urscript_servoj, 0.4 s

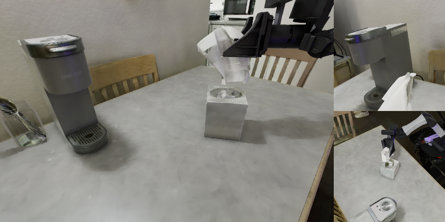R joints -17 129 100 33 -57 14, 606 -29 242, 76 65 3, 64 -74 -19, 39. Camera 373 424 360, 62 -59 -52, -70 -71 -4
servoj([-0.2956, 2.2436, 1.7396, 0.5740, -0.9997, 0.2507])
rq_move(120)

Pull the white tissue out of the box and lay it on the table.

servoj([-0.3793, 2.1277, 1.8457, 0.0958, -0.9520, 0.0346])
rq_move(125)
